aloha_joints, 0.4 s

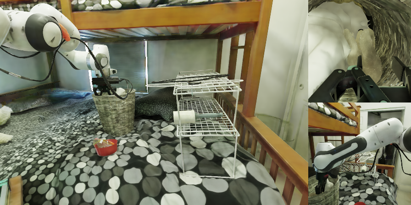R joints 34 45 10 -73 -4 124 -24, 577 518 201, 4 12 -99, -92 40 1, 52. Camera 217 -492 503, 57 77 -29, 80 -60 -2
[0.595, 0.779, 0.170, -1.277, -0.074, 2.172, -0.418, 0.58]

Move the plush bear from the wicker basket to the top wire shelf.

[0.604, 0.942, 0.175, -1.117, -0.089, 2.167, -0.461, 0.59]
